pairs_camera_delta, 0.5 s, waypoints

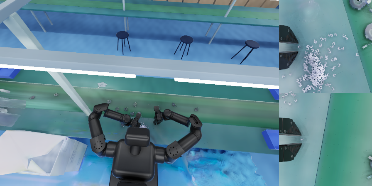R 193 346 1340, -3 53 85, 99 -9 9, 18. L -36 401 1298, -2 53 85, 93 32 -18, 18. Camera 1339, 3 -53 -85

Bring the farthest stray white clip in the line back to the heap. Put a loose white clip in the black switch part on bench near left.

R: position x=-3 y=-3 z=+14 rotation rx=+0.1 ry=+0.0 rz=-0.1 grip=+1 | L: position x=+2 y=+1 z=+11 rotation rx=+0.2 ry=-0.1 rz=+0.0 grip=-1
